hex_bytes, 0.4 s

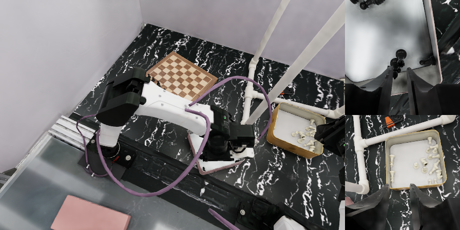R 445 476 223, 38 43 82, 86 16 -49, 30. L 136 661 205, 23 97 -1, -6 0 -100, 20. Camera 712, 1 87 49, 100 -1 0

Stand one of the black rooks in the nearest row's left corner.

800800800800800800AE77E18038817F9804815C98
